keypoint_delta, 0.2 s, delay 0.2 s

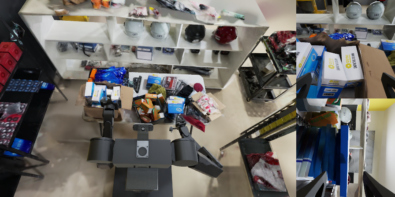R 275 1267 560, -28 6 96, -2 -100 6, 51. L -239 1073 619, -2 34 94, 100 2 1, 99. Camera 1439, 2 87 50, 100 -2 0

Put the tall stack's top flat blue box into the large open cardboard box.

R499498502499503499499494498
